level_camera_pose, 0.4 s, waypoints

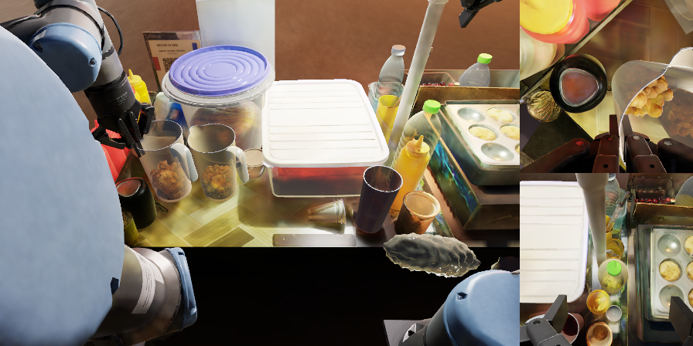R 354 197 529, 0 87 49, 100 0 -1, 88. L -269 430 524, 5 100 5, 66 -7 75, 4. Camera 628, -2 69 72, 100 3 0
R588549382500587549600500499088 L433608381505600505566493575004

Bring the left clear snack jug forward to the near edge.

L438608370505600505566493575000
